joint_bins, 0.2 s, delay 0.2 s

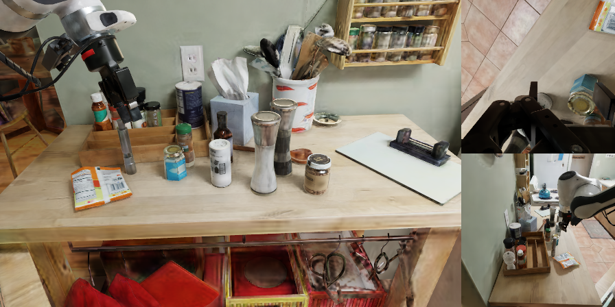R joints 0 -25 17 -148 -19 124 25, 406 44 195, 10 -38 -92, 1 93 -38, 62. Camera 183 -575 460, 54 68 -50, 77 -63 -3

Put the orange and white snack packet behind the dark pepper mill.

132 129 146 127 124 120 148 150
